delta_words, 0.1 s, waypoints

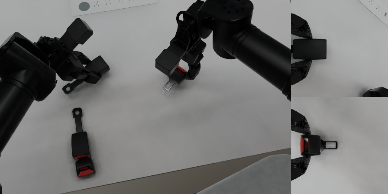R 104 855 396, -6 100 -7, -79 0 61, 50. L -159 855 406, 40 87 30, 60 0 -80, 49. Camera 895, 0 94 34, 100 0 0

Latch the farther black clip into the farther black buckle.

R near 1 cw 1 close 42 L right 4 near 2 cw 1 close 43
